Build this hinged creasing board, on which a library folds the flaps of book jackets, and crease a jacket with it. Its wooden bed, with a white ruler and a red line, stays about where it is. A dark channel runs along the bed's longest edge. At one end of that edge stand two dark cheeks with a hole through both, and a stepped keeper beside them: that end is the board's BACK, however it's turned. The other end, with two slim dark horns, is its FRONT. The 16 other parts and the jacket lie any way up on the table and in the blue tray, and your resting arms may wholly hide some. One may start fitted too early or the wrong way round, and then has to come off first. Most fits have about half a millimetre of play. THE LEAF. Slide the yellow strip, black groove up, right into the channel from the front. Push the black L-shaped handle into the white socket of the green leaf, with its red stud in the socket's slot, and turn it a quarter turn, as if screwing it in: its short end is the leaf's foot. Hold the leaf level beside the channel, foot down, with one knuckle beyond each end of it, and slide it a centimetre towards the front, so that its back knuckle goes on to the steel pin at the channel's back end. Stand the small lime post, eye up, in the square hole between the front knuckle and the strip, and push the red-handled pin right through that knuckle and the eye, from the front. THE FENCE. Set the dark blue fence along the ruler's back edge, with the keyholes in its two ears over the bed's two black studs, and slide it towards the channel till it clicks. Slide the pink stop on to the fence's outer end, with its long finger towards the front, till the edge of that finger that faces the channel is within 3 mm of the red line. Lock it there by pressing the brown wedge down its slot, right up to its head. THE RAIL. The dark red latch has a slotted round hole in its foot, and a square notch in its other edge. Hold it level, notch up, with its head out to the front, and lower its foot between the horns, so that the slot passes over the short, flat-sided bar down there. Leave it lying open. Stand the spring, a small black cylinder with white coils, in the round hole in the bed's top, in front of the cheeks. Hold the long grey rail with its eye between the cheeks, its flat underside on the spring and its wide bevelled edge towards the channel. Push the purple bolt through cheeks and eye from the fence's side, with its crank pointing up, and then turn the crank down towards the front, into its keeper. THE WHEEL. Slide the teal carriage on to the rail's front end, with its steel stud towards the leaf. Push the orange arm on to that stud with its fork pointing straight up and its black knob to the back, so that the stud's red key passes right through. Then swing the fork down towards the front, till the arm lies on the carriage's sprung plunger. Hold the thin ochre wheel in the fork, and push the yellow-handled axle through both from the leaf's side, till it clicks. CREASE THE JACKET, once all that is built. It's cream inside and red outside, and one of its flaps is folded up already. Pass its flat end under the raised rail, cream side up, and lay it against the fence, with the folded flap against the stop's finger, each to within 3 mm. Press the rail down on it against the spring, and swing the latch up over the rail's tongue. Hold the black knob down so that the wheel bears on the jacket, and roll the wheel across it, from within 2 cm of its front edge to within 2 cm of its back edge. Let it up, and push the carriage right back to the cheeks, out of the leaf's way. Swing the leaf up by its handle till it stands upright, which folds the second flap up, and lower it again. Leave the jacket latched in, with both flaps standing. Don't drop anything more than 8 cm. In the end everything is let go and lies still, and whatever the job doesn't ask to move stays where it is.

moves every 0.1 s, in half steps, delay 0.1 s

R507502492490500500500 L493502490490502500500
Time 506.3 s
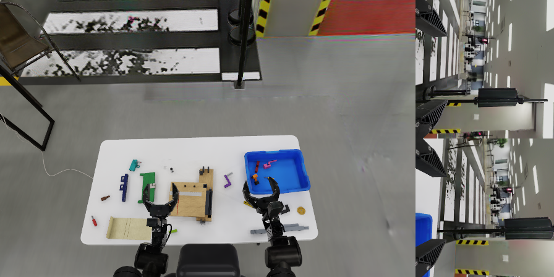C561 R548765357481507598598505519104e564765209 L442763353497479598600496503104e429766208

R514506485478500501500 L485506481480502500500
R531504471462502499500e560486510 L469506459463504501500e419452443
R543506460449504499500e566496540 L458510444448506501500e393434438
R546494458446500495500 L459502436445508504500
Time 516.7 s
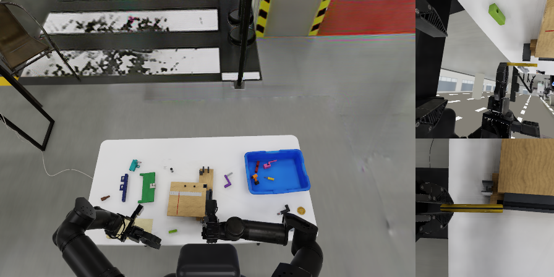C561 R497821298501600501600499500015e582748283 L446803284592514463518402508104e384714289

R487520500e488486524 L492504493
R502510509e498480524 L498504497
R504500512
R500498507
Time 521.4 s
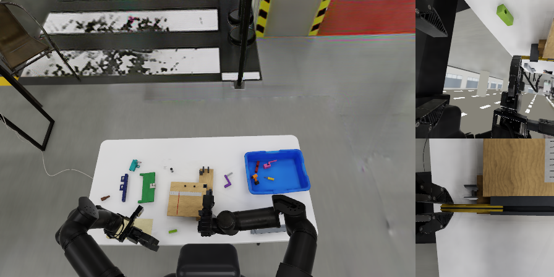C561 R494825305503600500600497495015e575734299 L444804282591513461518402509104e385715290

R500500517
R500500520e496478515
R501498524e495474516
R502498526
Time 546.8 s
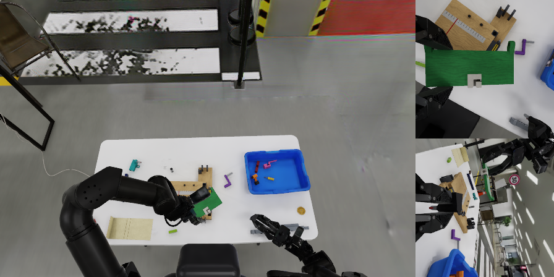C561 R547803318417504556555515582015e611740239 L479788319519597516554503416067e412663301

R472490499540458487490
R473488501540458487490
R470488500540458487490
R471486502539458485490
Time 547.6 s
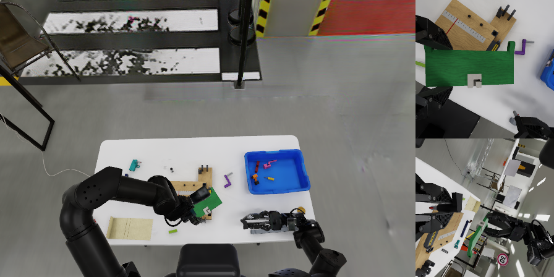C561 R534800312401509494491459591015e596753259 L479788319519597516554503416067e412663301

R472484499541460481490
R469486499540460480490
R469484499541460479490
R468482497543460480490
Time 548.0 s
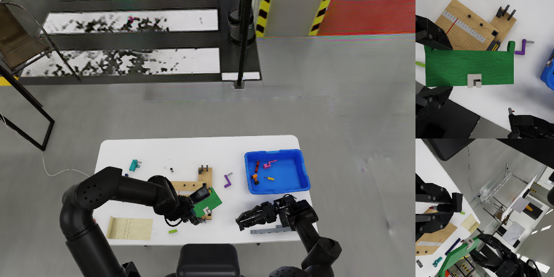C561 R528798311408528471460440569015e593751268 L479788319519597516554503416067e412663301

R469480499543462480490
R468482497543462477490
R469480499545464476490
R469480499546466478490
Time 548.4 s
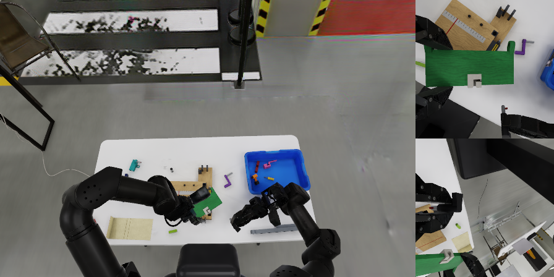C561 R522796309426553459434433534015e594747273 L479788319519597516554503416067e412663301

R469482496545468476490
R469482496546470475490
R468480494549470475490
R468480494549472475490
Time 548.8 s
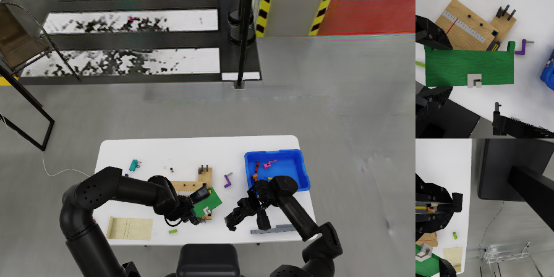C561 R516794308447578466418443496015e594745274 L479788319519597516554503416067e412663301

R464482492549472475490e502484519
R464482492550474477490e501482522
R467484490551476474490
R466484488550478477490
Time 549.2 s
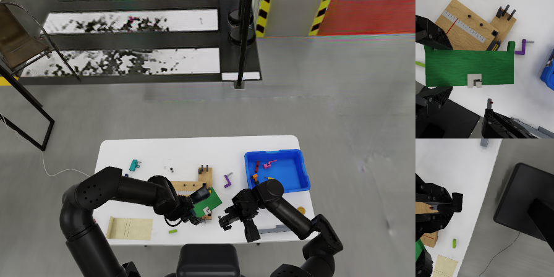C561 R511791308468594491413467464015e594743277 L479788319519597516554503416067e412663301

R461482485551478479490e482494526
R464484492542482483490e481486535
R469488499534484485490
R476494508518492491490
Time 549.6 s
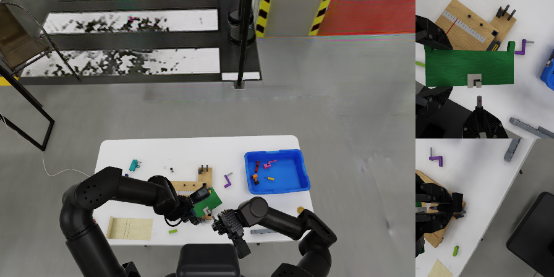C561 R504788308482596520415495447015e590743282 L479788319519597516554503416067e412663301

R479498506504496499490e492476529
R494500509e504472522
R505502506
hold
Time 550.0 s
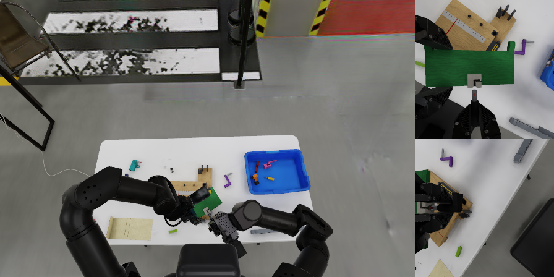C561 R501787309483595525417499445015e588741286 L479788319519597516554503416067e412663301

hold
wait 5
R498498504501502502490
R496498505
R497498502e506484508
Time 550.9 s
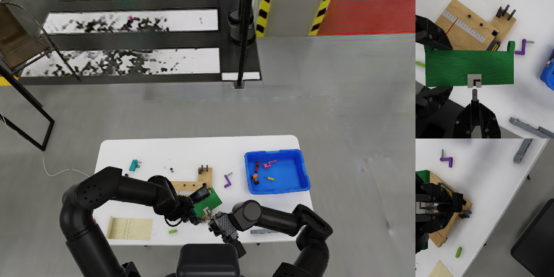C561 R501788309483595525416500445015e588740286 L479788319519597516554503416067e412663301

Re506484508
hold
hold
hold
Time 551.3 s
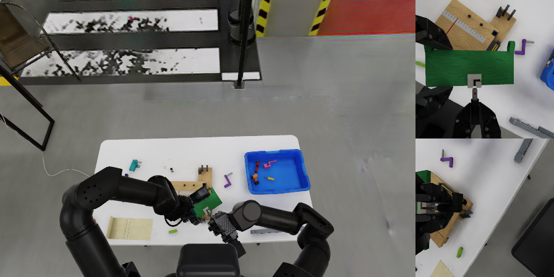C561 R501787310483595525416499445015e589738287 L479788319519597516554503416067e412663301

hold
R499498498
hold
Re506484508
Re506484508
R504500502
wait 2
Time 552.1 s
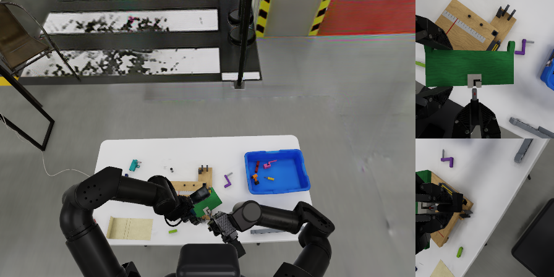C561 R501787309483595525416499445015e589737288 L479788319519597516554503416067e412663301

hold
hold
hold
hold
hold
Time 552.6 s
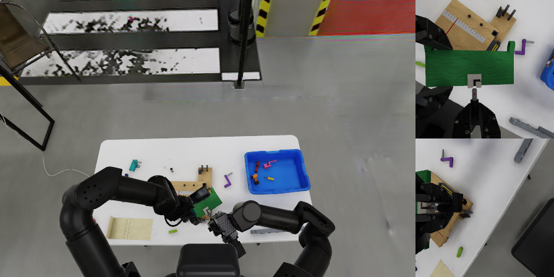C561 R501787309483595525416499445015e590737288 L479788319519597516554503416067e412663301

R497500502
R496498505
R493498508
R492500509e499476518
R491500512e500470520
R495498514
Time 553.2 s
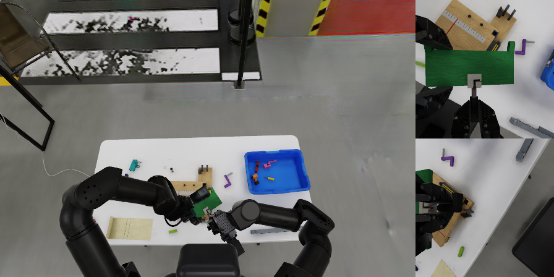C561 R499787311483595525416499445015e589735290 L479788319519597516554503416067e412663301

R494498509
R495500506
R497500502e502486509
Re503486508
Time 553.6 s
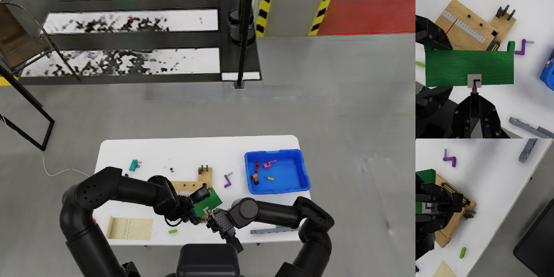C561 R499787312483595525416499446015e589732292 L479788319519597516554503416067e412663301

hold
hold
hold
R496498505
R494498509
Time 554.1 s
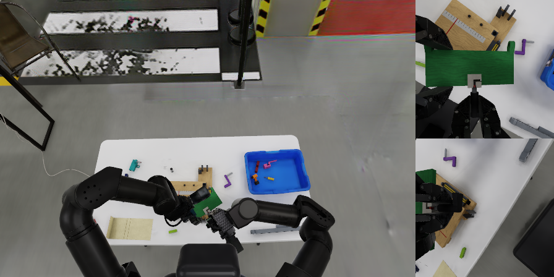C561 R499787313483595525416499445015e589731293 L479788319519597516554503416067e412663301

R491498512
R493498510
R494498509e498482511
R496500508501502502490e501480512
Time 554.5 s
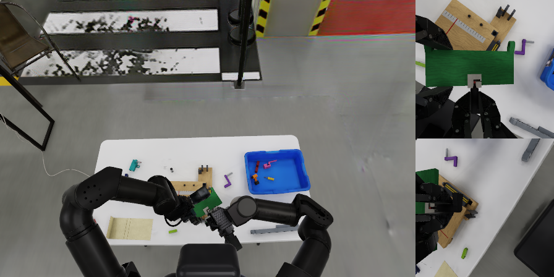C561 R497787314483595525416499445015e588730294 L479788319519597516554503416067e412663301

R498500504
hold
R501498502491498512490
R500498500484498525490
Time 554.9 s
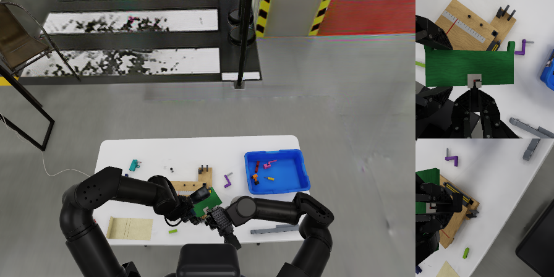C561 R497787315481595524416497446015e589728294 L478788319518597516554503416067e412663301

R504496505481500532490
R502498506481500532490
R502498506480500530490
R501498504480500530490
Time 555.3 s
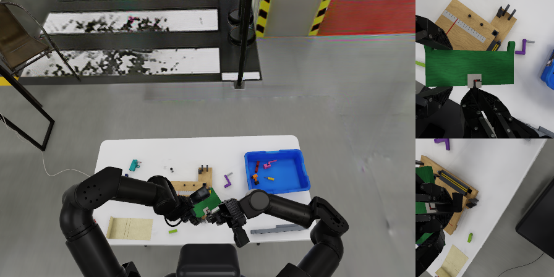C561 R497787315461591511420472446015e597727288 L479788319518597516554503416067e412663301

R502498503480502530490
R502498503480502530490
R502498503480500533490
R501500504480500533490
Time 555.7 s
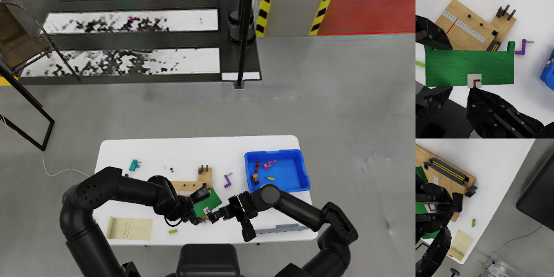C561 R497787315441581498430448452015e602727282 L479788319519597516554503416067e412663301

R501500504479500531490
R500500503480500530490
R500500503480500530490
R500500503479500531490
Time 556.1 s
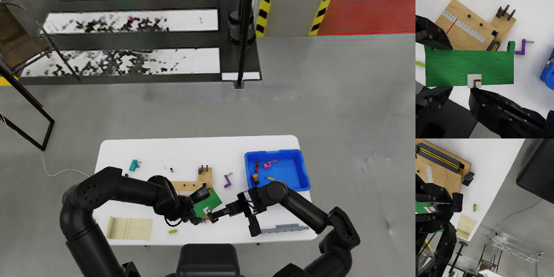C561 R497787315425564486445427460015e603729279 L479788319519597516554503416067e412663301

R500500503479500531490
R500500503479500531490
R500500503480500530490e479532499
R500500503480500530490e476534501
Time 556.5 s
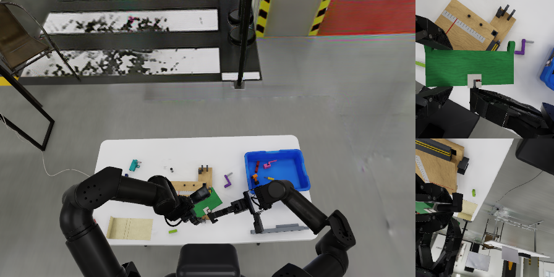C561 R497787315413543477464411472015e601733279 L479788319519597516554503416067e412663301

R498500504479500531490
R498502504479500531490
R497502502479500531490
R498502501479500531490
